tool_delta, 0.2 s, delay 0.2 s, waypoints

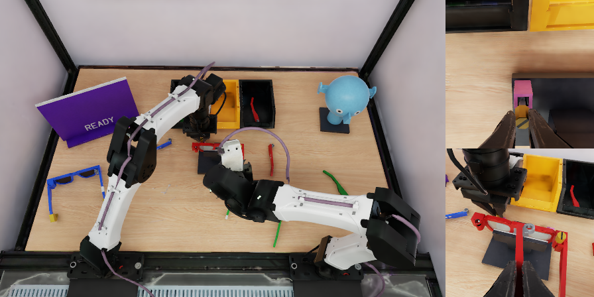R 18 783 412, -18 50 85, 97 -4 23, 5. L -57 894 553, 1 100 1, 100 -1 -2, 11. Camera 964, 1 87 50, 100 -1 0

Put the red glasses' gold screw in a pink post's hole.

R499500500501501500495 L499501515501499500489
